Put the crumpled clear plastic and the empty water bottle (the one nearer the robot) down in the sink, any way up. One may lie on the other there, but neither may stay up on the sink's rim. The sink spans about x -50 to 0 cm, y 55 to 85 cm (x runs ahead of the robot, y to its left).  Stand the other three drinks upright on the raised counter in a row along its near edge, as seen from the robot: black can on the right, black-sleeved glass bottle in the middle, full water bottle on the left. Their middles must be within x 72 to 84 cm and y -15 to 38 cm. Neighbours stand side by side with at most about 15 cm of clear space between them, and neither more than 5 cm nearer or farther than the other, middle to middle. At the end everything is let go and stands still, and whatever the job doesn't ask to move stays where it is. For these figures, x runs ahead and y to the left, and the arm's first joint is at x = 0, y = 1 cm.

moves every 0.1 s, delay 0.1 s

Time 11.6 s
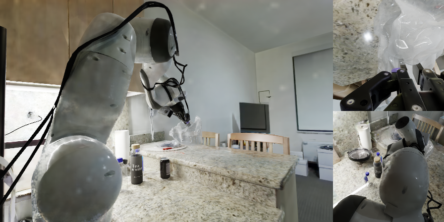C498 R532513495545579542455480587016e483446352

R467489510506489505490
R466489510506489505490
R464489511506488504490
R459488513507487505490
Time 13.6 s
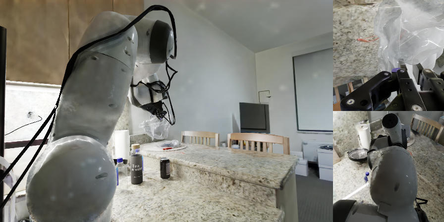C498 R490504510512574566426462556016e481446351

R496496503504498503490
R498496502503499503490
R500496502503499503490
R500496501503499503490
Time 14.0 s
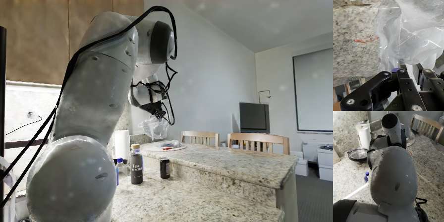C498 R489504511511574567425462554016e481446351

R500496501503499503490
R500497501503500502490
hold
hold
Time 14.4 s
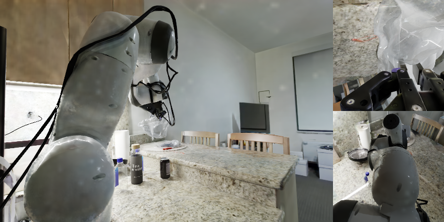C498 R489503511509572568426459553016e482446351

hold
hold
hold
hold
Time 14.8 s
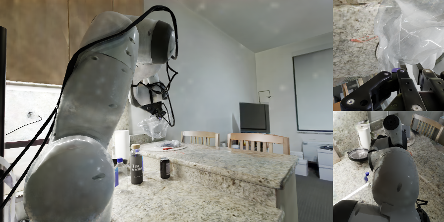C498 R488503511508572569426458553016e482446351

hold
R486498502501496501490
R471495504503492502490
R458494506504488503490
R464496505504489502490
R463498505504488502490
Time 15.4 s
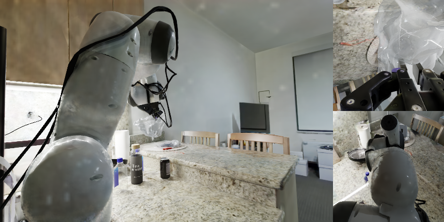C498 R480501512502570571424455546016e482446351

R462498506504487502490
R456498506505485503490
R464498506504488502490
R463500504504487502490
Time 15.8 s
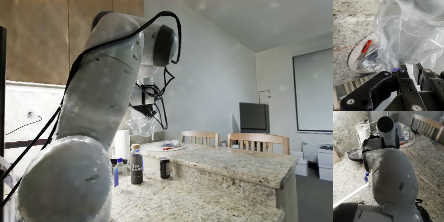C498 R468500513492567574420452535016e484446351

R461502502504486502490
R455503500504485503490
R464503500503487503490
R464506497503487502490
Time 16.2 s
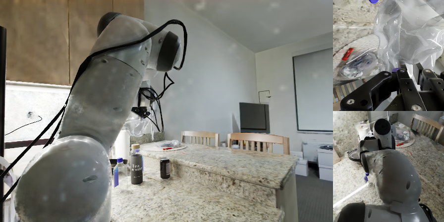C498 R457500513483564575417450525016e486448352

R462508494503486502490
R457510492503485502490
R465509493503487502490
R465510491503487501490
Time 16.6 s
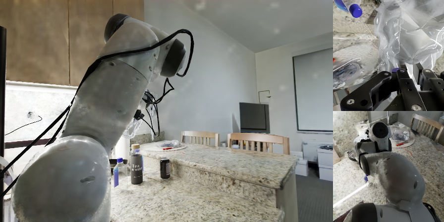C498 R444503511471562573416447512016e490450354

R465512489503486501490
R461515486503485500490
R468512488502487500490
R468513486502487500490
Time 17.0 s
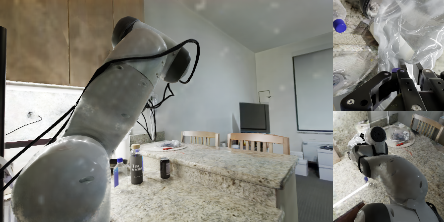C498 R433506507461561569416446501016e494453356

R467514484503486501490
R463516481503485501490
R470514485503488501490
R469515484503487501490
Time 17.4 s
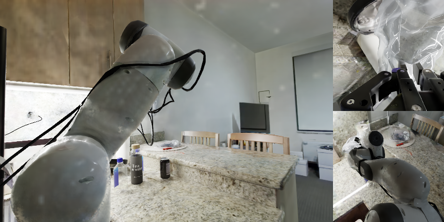C498 R422510502453560565417445490016e498456357

R468516482503487501490
R463518479503485501490
R469515483503488501490
R467515483503487501490
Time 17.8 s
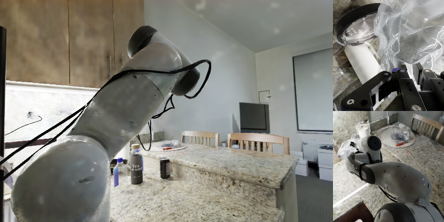C498 R414515496445559559419445480016e502460359

R465516481503487501490
R461519478503485501490
R467516482503488502490
R467517482503488502490
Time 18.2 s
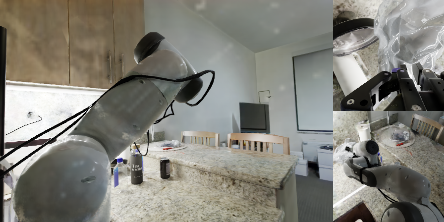C498 R404520489438558553422445470016e505464362

R466517480503487502490
R463520477503486502490
R469516482503488502490
R468517481503488502490
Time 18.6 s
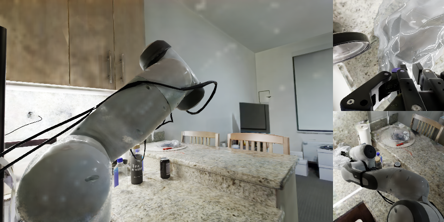C498 R396524484433556548426444462016e507468364

R467519480503487502490
R464522477503486501490
R469520481503488501490
R469523480503488501490
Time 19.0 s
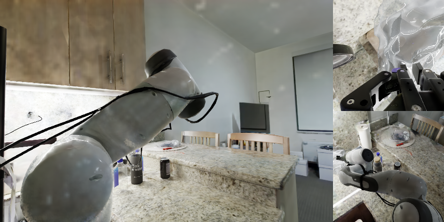C498 R386528476426554540433444452016e509475368

R468525479503488501490
R465528476503487501490
R470524481502489501490
R469525480503488501490
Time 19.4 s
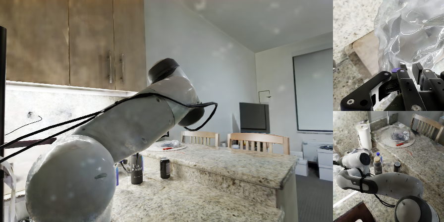C498 R378533469421552532440444444016e509480372

R468526479503488501490
R465529475503487501490
R471526479503489500490
R470527478503488501490
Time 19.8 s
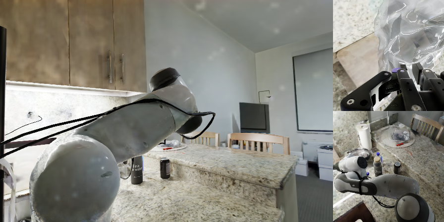C498 R369538462417550525447444437016e509487376

R469528477503488501490
R466530473504487501490
R471528477503489500490
R470529476503488500490
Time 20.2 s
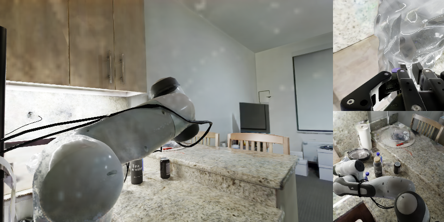C498 R362542456414548519454444431016e508492380

R470531476504488500490
R467534473505487500490
R472532478504489499490
R472534477504488499490
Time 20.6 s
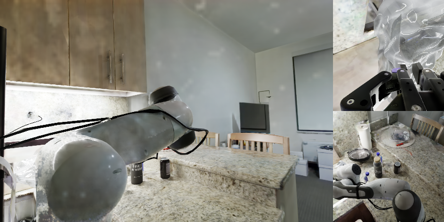C498 R353548447412546510463446424016e505499384

R471536477505487498490
R470540476507486498490
R474536481506488498490
R474540481506488497490
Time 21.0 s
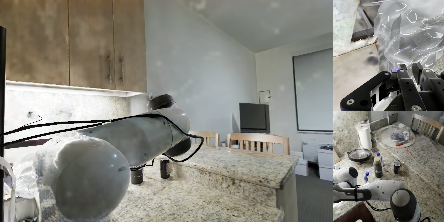C498 R346555440411545503472450418016e502506387

R474543480508487496490
R473548478509485494490
R477542483508488495490
R477544483509487494490
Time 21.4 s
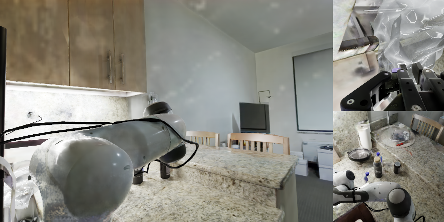C498 R340563434412546496481456413016e498511390

R478548483510486493490e472513513
R478551482511485492490e470511513
R477554481512483491490
R476556481513481490490
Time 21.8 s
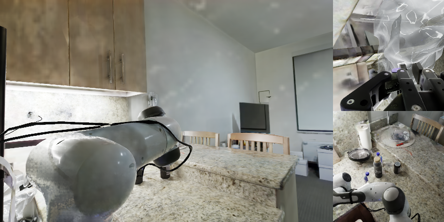C498 R335572428414550490490464407016e492515393

R480549485511484491490
R480551485512483490490e463505512
R479553484514481489490e459503512
R484546487511484490490
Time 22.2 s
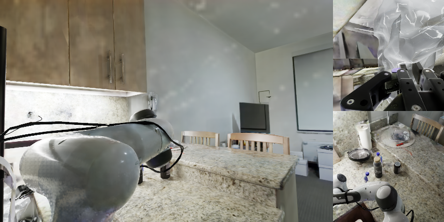C498 R329582423419557483503474403016e484516396

R483545486512483489490
R484544487512482489490
R488540489511484489490
R489539489511485489490e464492506
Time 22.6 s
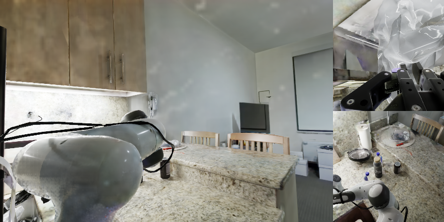C498 R324590419426563477516483403016e476517398

R491536489511486490490e465490504
R494535489510487490490
R496531491509488489490
R499527494508490490490
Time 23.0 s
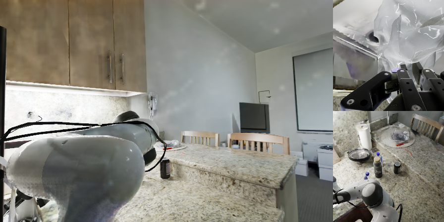C498 R320596415431568474526490404016e469517399

R501524496508491490490
R502523496508492490490
R503523495508492490490
R503523494508492490490
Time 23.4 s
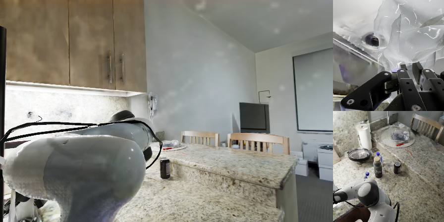C498 R318599413435571473532493406016e465516400

R503523495507492491490
R504521497506494491490
R505520500506495492490e484488500
R506519501505496493490
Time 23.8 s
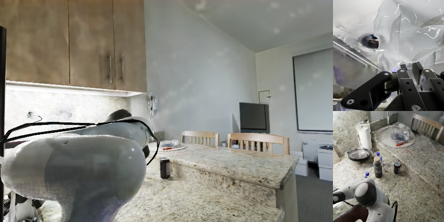C498 R317600412438573472536494407016e463515400

R507518501505497493490
R506516501504497494490
R506515500504497494490
R504513500504497495490
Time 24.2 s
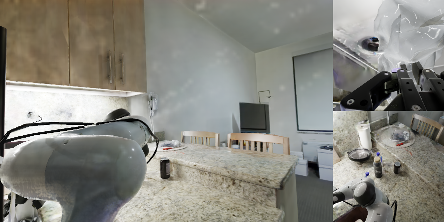C498 R317601412439575472536495407016e462514400

R502508500503498496490
R501504501502499497490
R501502501
R502501500
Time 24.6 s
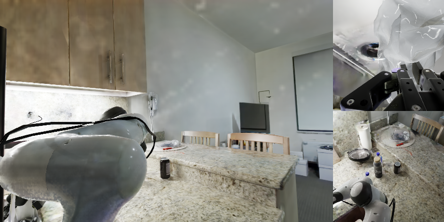C498 R318604412444578474539497408016e459512400

hold
hold
hold
hold
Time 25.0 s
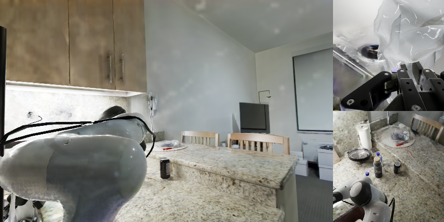C498 R318605412444579474539497408016e459511400

R499499498
R499499498
R499499498
R499499498
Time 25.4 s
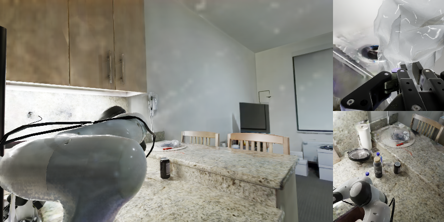C498 R319605412444579474538497408016e459511400

R499499498
R499499498
R499499499
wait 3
R499498500
hold
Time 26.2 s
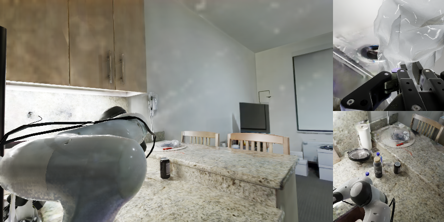C498 R319605412444579474538496408016e459512400

hold
hold
hold
hold
R500500500500500500540
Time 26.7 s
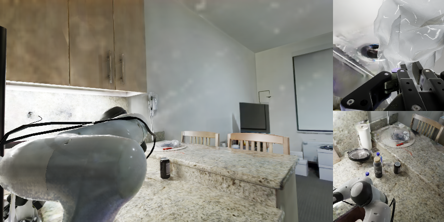C498 R318605412444578474538496408016e459512400

R500501500500500500540
R500501500500500500540
R500501500500500500540
R504497502499500502540
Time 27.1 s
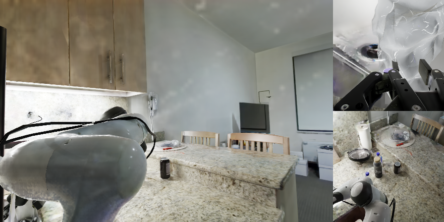C498 R318605412444578474538496408041e460512400

R507494504497501504540
R526482510494505508532
R543472514491508511523
R558462516490511510513
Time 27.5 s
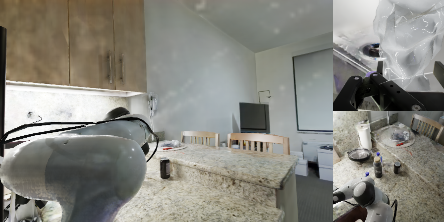C498 R320603413442577473536495407075e462513400

R566456515490513508500
R569454510491513503500
R568454506492512498500
R561462501494511492500
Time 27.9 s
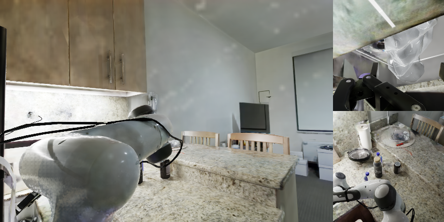C498 R340590421431568476523489403088e487511395

R556470498495509487500
R551476497496508485500
R539485497497506486500
R539485499498507485500
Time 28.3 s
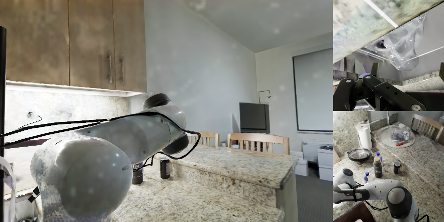C498 R355580423432570479513484402088e500502388

R542485501498509484500
R546482503498510483500
R541485502499509485500
R543485503500510483500
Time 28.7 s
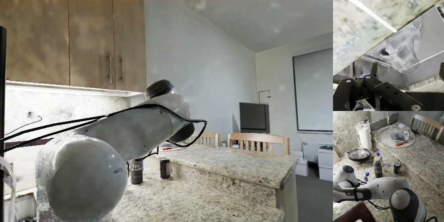C498 R365574424438576483504482402088e504492382

R545484503500511482500
R544484504500512481500
R548482506502514479500
R550481507503515477500
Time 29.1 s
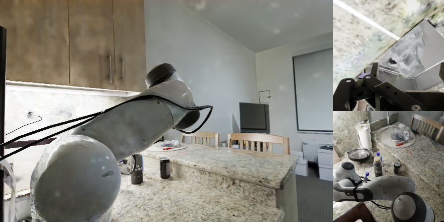C498 R376568426446584489493482402088e507480374

R543485505503513480500
R544485507503514479500
R545485508504516477500
R535489507503513482500
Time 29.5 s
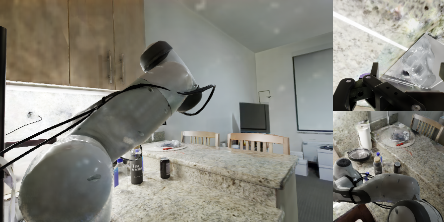C498 R387563428459591498478488403088e506468364

R536486510505515481500e472457468
R538484512506516479500
R542480515508519478500
R545478519510520477500
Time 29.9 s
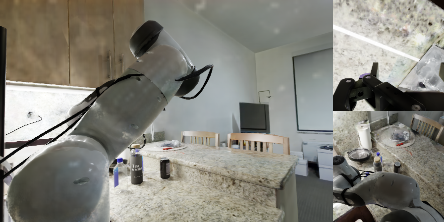C498 R397558430474596506464496407088e502458356

R547477521512521478500
R547478521514522479500
R547478521515522483500
R547477521517522487500
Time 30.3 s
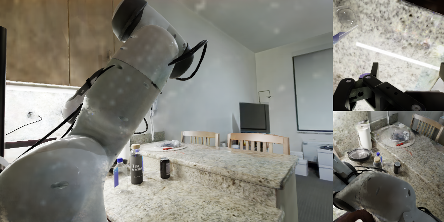C498 R409551435494598519448514416088e496449346

R535483516513517492500
R533482516513517498500
R533479517514517502500
R525481515512513503500e515503481
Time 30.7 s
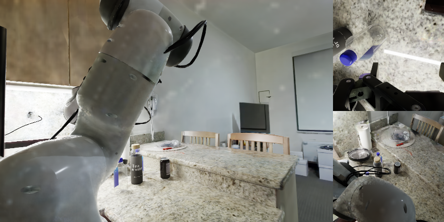C498 R421547440507594533436529429088e494446337

R524479516512513509500e525509479
R524477517513513515500
R526477520512513521500
R526480519510512524500
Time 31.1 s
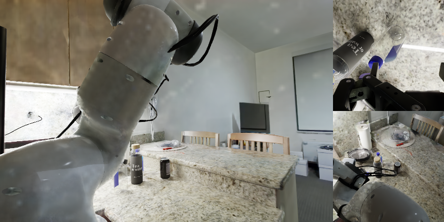C498 R430542445507590543426533442088e499447331

R518485514507509520500
R513490514505507520500
R508493515503506519500
R507495516503505518500
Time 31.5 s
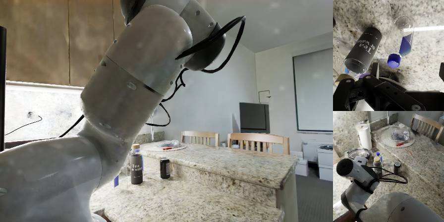C498 R437539449494587549415522451088e508452326

R506496514502504514500
R503497514502504512500
R501497514502503511500
R499499515502502510500
